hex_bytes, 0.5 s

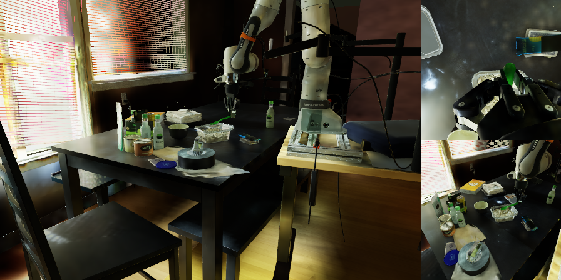R 114 297 1562, 2 100 0, 46 -1 -89, 20. Camera 427, 0 27 96, 100 0 0

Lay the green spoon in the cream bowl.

2736714FB80FA71803FE9
